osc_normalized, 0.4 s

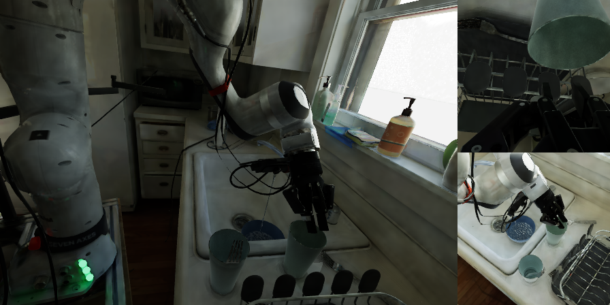R 468 -279 173, -14 -66 -74, 99 -16 -4, 29. Camera 96 -463 490, 48 77 -42, 87 -48 12

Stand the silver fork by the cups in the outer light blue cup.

[0.276, -0.119, -0.052, 0.085, -0.008, 0.056, 0.32]
